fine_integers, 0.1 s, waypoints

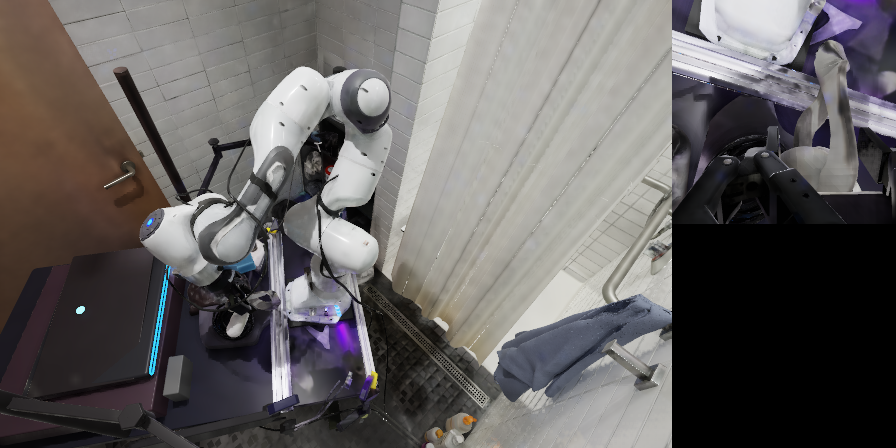R 226 65 197, -35 7 -93, -28 94 18, 61. Camera 53 470 986, -9 -62 -78, -99 15 0
22638,6513,19652,4354,-27549,-1810,6138

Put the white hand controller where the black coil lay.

23333,-3112,19264,-3618,-28240,-2875,2182
